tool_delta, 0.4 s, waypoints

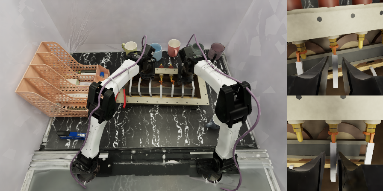R 205 753 532, 0 91 41, 100 3 -7, 22. L 23 737 558, 26 85 47, 97 -23 -13, 22. Camera 847, -2 86 51, 100 2 0

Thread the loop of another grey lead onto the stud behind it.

R475504437499524498501 L491468453512481497501
